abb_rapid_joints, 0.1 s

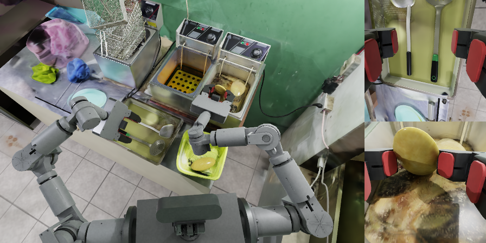R joints 17 113 -27 -67 -117 -96 -61, 688 -252 254, 77 -44 -47, -50 -86 0, 43. L joints -21 61 -4 -84 -103 89 62, 515 270 190, 21 -20 -96, -82 50 -29, 106. Camera -14 12 1239, 47 -2 -88, -7 -100 -2
T_ROB_R: MoveAbsJ [17.0,113.0,-26.5,-66.6,-117.5,-95.9,-61.3], vmax, fine, tool0;
T_ROB_R: g_MoveTo 43.4;
T_ROB_L: MoveAbsJ [-21.2,60.6,-4.1,-84.2,-102.9,89.4,61.7], vmax, fine, tool0;
T_ROB_L: g_MoveTo 105.8;

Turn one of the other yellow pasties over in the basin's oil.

T_ROB_R: MoveAbsJ [18.5,109.5,-19.6,-65.7,-114.4,-95.7,-67.5], vmax, fine, tool0;
T_ROB_R: g_MoveTo 76.8;
T_ROB_L: g_MoveTo 106.0;
